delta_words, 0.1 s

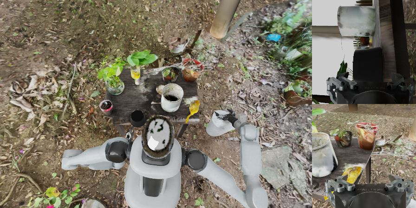R 518 1121 531, -22 59 78, 97 2 26, 101. L -156 1333 459, 35 0 94, 1 100 0, 100. Camera 1377, 2 89 46, 100 -2 0

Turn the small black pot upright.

L left 4 down 1 away 3 tipaway 0 open 1
